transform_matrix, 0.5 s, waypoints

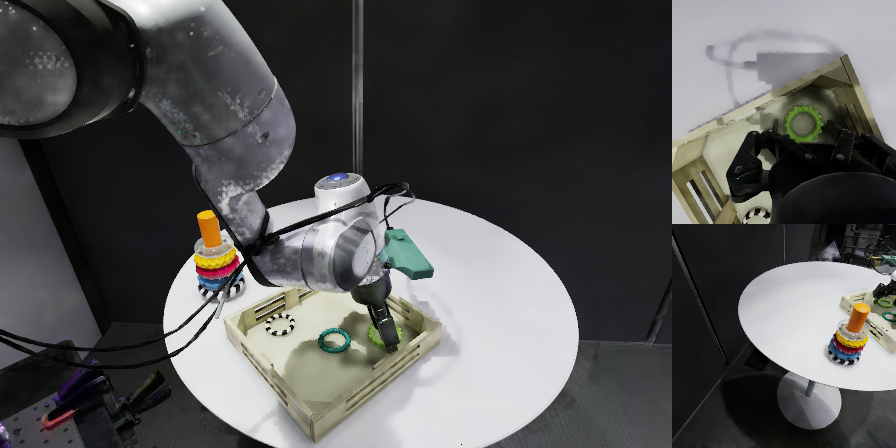R 639 -157 10, 23 -13 -97, -50 -86 0, 84. Camera 191 -506 568, 60 64 -49, 72 -69 -2
matrix: 0.834 -0.503 0.228 0.639 -0.486 -0.864 -0.129 -0.157 0.262 -0.003 -0.965 0.010; gripper: 0.084

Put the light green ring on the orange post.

matrix: 0.835 -0.502 0.224 0.639 -0.487 -0.865 -0.125 -0.157 0.257 -0.005 -0.966 0.010; gripper: 0.043
